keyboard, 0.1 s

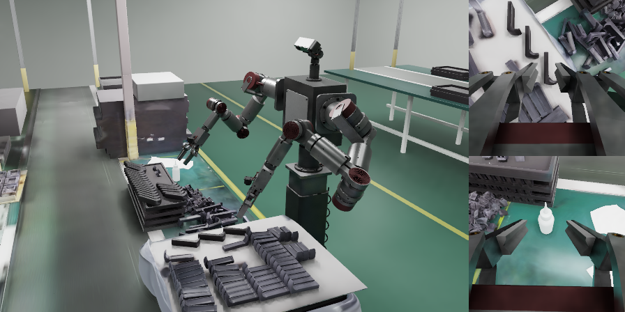R -274 790 2079, -58 74 -34, -50 0 86, 64. L 26 701 1350, -46 88 9, 19 0 98, 31. Camera 888, 0 34 94, 100 0 0

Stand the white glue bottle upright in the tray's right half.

R> a7 f9 s4 z2 L> z2
